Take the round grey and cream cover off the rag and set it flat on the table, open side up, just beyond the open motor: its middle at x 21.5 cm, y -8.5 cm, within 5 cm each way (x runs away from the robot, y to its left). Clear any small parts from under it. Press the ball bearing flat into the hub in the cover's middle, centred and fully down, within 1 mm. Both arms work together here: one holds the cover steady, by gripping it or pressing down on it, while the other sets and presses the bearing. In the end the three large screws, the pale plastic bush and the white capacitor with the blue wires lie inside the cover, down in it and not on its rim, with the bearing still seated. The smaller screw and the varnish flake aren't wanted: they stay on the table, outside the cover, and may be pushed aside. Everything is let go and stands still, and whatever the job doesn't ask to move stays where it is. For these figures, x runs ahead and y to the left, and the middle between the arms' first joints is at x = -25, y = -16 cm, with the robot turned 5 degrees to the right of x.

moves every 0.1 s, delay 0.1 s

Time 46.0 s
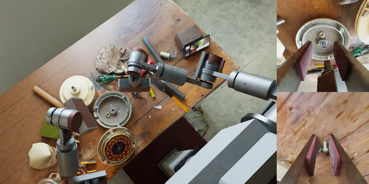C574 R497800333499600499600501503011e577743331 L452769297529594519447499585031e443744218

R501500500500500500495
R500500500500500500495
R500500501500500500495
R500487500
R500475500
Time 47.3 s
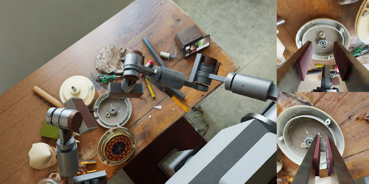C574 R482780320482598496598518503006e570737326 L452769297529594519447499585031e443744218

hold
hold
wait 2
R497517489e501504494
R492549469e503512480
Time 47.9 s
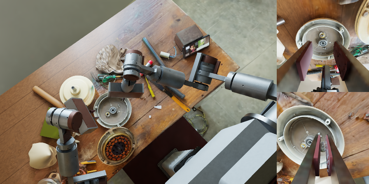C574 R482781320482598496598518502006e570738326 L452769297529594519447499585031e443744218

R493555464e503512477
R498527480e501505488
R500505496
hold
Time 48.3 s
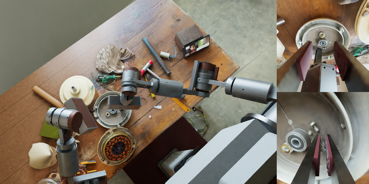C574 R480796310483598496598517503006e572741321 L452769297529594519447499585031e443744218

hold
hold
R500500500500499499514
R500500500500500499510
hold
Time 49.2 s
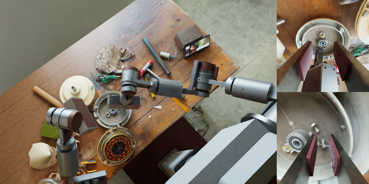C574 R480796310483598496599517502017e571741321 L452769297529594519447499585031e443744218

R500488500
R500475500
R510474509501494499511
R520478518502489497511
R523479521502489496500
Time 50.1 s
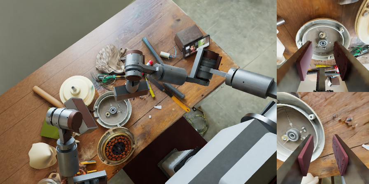C574 R493778321492600497596508527027e571736334 L452769297529594519447499585031e443744218

R503497504
hold
hold
R508514507501494498500e508505506
R525541521503484495500e522513518
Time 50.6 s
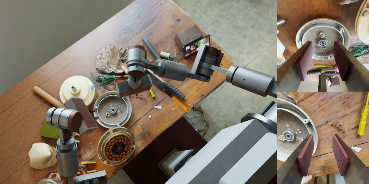C574 R496777324494600497594506533027e573736338 L452769297529594519447499585031e443744218

R530547525503483494500e527514520
R516522513501493497500e513507510
R504504503
hold
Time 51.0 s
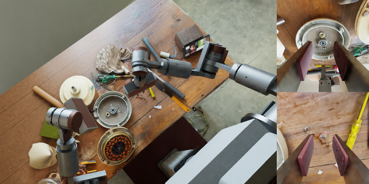C574 R504790331500600500588500548027e580739343 L452769297529594519447499585031e443744218

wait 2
R500506500500503500500
R501512500500506500500
R501514501500507500500
R501514501500507500500
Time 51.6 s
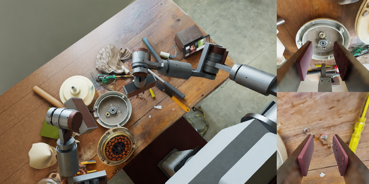C574 R504793330500600500590500543027e581741342 L452769297529594519447499585031e443744218

R501510500500505500500
R500510500
R500513500
R500509500
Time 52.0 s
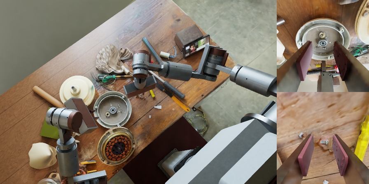C574 R504797331500600500593500537027e582743341 L452769297529594519447499585031e443744218

R501505500
R500503500e500503494
R500502500500500500473e499503494
R500501499500500500473
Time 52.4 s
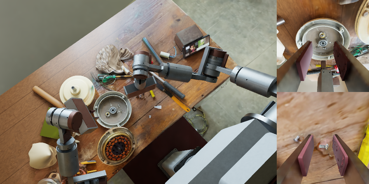C574 R504800331500600500593500537020e583744339 L452769297529594519447499585031e443744218

R500499501500500500489
R500498501500500500489
R500500500500500500489
R500488500
R500475500
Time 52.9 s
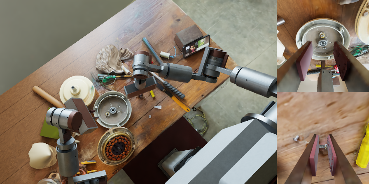C574 R505799331500600500593500537012e582743339 L452769297529594519447499585031e443744218

R482469489500493504490
R464467479500485508490
R459468475499483510490
R459467475499484510490
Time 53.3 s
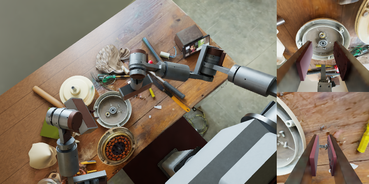C574 R495786325493600499586507550012e576738339 L452769297529594519447499585031e443744218

R477481486500491505490
R494495497
Re500502496
Re500503496
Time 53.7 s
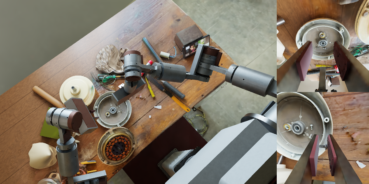C574 R487779320486599497579513560012e571734337 L452769297529594519447499585031e443744218

hold
hold
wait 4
R495511490e499504491
R483534469500497502490e496511472
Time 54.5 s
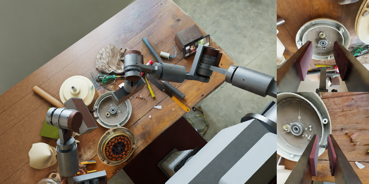C574 R486780319486599497579513560012e571735335 L452769297529594519447499585031e443744218

R476549453500495503490e496515459
R483539460500496502490e497511466
R493517480e499505484
R499503495
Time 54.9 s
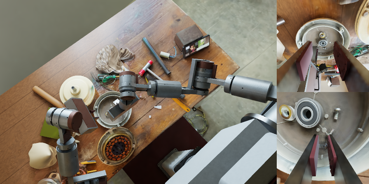C574 R479796304484599496575515564012e570739323 L452769297529594519447499585031e443744218

hold
hold
hold
R500500500500500500514
R500500500500500500508
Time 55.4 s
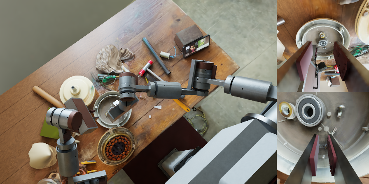C574 R479796303483599496575515564015e570739322 L452769297529594519447499585031e443744218

hold
hold
hold
hold
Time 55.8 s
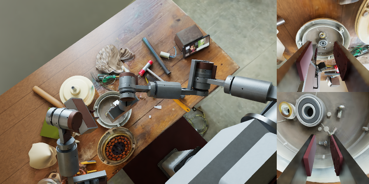C574 R479796303483599496575515564020e569739322 L452769297529594519447499585031e443744218

hold
R500488500
R500475500
R513470516502492500515
R526468532505484500515
R530469541506483500505
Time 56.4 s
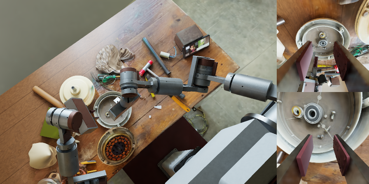C574 R483786308484599497569514571032e570737327 L452769297529594519447499585031e443744218

R529470539505483500500
R517482523503491500500
R504495507
hold
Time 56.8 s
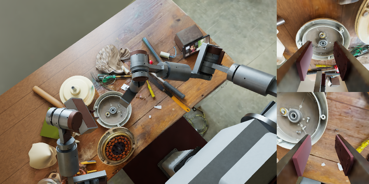C574 R492776321484599500555509583035e575736340 L452769297529594519447499585031e443744218

hold
R502501505e502501502
R508504518500498500500e510505508
R517508534499495500500e521510516
R527512549499495500500e532514522
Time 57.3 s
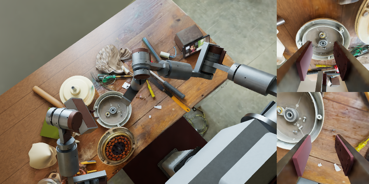C574 R494777325484599499552509585035e578738342 L452769297529594519447499585031e443744218

R536515560500494500500e541516525
R545515568501493501500e548516526
R553514571502493501500e554515526
R559513571503493500500e556512523
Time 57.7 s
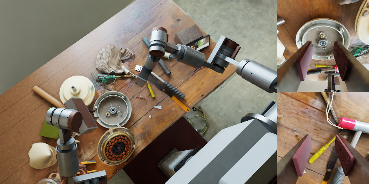C574 R510783351483598498542509590035e596744352 L452769297529594519447499585031e443744218

R562511569504494499500e556509521
R560508560505494499500e553506517
R554504550505495499500e546504513
R543501538504496499500e535502509
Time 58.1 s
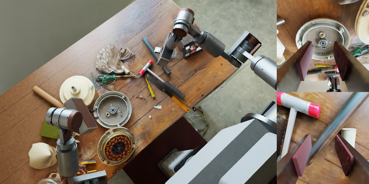C574 R534787379483599502531503595035e617748361 L452769297529594519447499585031e443744218

R526501522502498499500e521500505
R510501508e508500502
R502500501
hold
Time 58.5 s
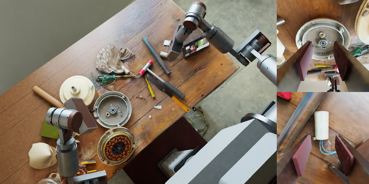C574 R544787387484599505529500596035e625748363 L452769297529594519447499585031e443744218

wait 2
R497505501499500495509
R494510502497499490509
R493507501497499491500
R493507501497500490500
